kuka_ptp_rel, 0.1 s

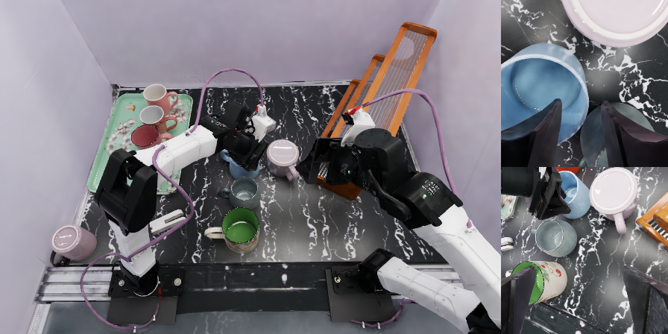R joints 36 50 60 -42 5 29, 219 -138 273, 74 42 -52, 26 -90 -36, 88. L joints -36 108 82 -33 13 8, 337 17 95, 28 -49 -82, -75 -65 13, 39. Camera -126 17 852, 51 0 -86, -1 -100 -1

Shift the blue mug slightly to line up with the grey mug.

R: GRIP(88.8)
L: PTP_REL {A1 1.71, A2 -3.93, A3 0.53, A4 -1.87, A5 0.89, A6 1.15}
L: GRIP(39.9)
